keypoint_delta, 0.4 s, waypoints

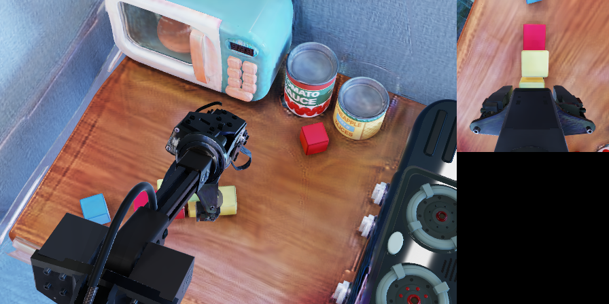R -33 813 361, -19 98 -2, -9 1 100, 52. Camera 862, 0 89 46, 100 0 0

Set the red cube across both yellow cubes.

R510465502509505518510499505
